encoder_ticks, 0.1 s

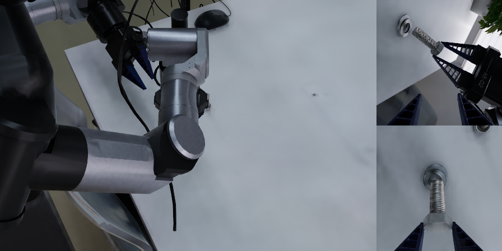R joints -63 -11 53 -74 -47 90 -88, 367 40 79, 6 12 -99, 89 -46 0, 34. L joints -11 32 7 -73 102 87 77, 330 167 128, 20 -92 -34, 44 -23 87, 44. Camera 53 -634 1038, 27 55 -79, 90 -44 0
1330,1924,2648,1208,1512,3071,1043,34,1918,2411,2123,1223,3212,3038,2922,44

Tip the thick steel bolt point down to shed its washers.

1349,1849,2670,1093,1483,3034,1086,0,1918,2411,2123,1223,3212,3038,2922,44
